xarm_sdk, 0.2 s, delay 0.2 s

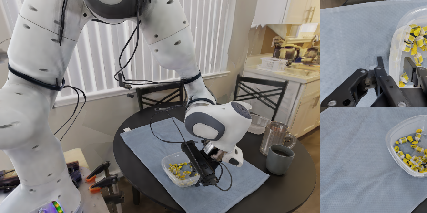R 454 -149 52, -12 31 -95, 13 95 29, 37. Camera 51 -501 582, 51 76 -40, 83 -56 1
arm.set_servo_cartesian([454.5, -148.9, 51.5, 162.9, -8.5, 174.9])
arm.set_gripper_position(354)

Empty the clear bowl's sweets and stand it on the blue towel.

arm.set_servo_cartesian([455.0, -148.9, 51.6, 162.9, -8.5, 174.9])
arm.set_gripper_position(3)
